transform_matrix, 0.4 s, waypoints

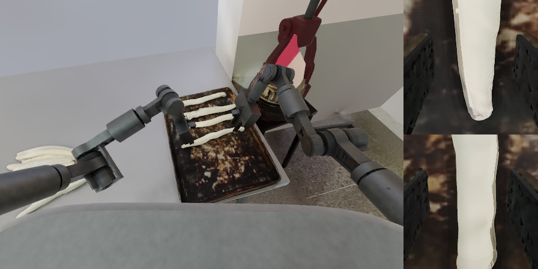R 625 -151 115, -5 29 -96, 99 14 0, 40. L 556 73 102, 8 -21 -97, -94 -34 0, 39. Base. Camera 63 -2 808, 59 2 -81, 1 -100 -1
right matrix: -0.136 0.990 -0.046 0.625 0.947 0.143 0.286 -0.151 0.290 -0.004 -0.957 0.115; gripper: 0.040
left matrix: 0.332 -0.940 0.080 0.556 -0.916 -0.342 -0.210 0.073 0.225 -0.004 -0.974 0.102; gripper: 0.039
base: 0.000 0.000 0.000

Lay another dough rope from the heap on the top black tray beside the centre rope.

right matrix: 0.020 1.000 0.009 0.602 0.960 -0.022 0.279 -0.112 0.279 0.003 -0.960 0.124
left matrix: -0.002 -1.000 0.000 0.572 -0.971 0.002 -0.238 0.105 0.238 0.000 -0.971 0.124
